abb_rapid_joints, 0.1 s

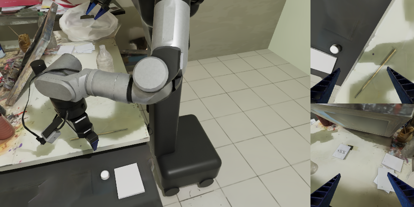R joints 54 -47 -44 -126 -112 47 -146, 242 -415 312, 75 32 -58, 39 -92 -1, 103. L joints -24 48 -23 -99 51 92 29, 322 289 114, 0 0 -100, 50 -87 1, 102. Camera 206 807 701, -19 -73 -66, -97 26 0
T_ROB_R: MoveAbsJ [54.3,-46.9,-44.3,-125.7,-111.7,46.8,-145.5], vmax, fine, tool0;
T_ROB_R: g_MoveTo 103.4;
T_ROB_L: MoveAbsJ [-24.2,48.4,-23.1,-98.7,51.2,92.3,29.3], vmax, fine, tool0;
T_ROB_L: g_MoveTo 102.5;

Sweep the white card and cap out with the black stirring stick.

T_ROB_L: MoveAbsJ [-13.9,51.3,-16.1,-104.8,51.7,91.2,16.5], vmax, fine, tool0;
T_ROB_L: g_MoveTo 103.1;
